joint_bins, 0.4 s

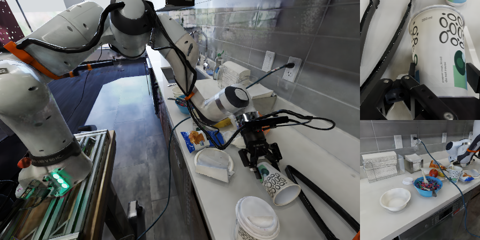R joints 33 62 -42 -93 -28 135 -61, 662 -190 47, 0 -83 -56, -100 0 1, 69. Camera 315 -445 496, 17 81 -55, 97 -23 -3

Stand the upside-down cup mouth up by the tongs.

128 128 128 128 128 128 128 199
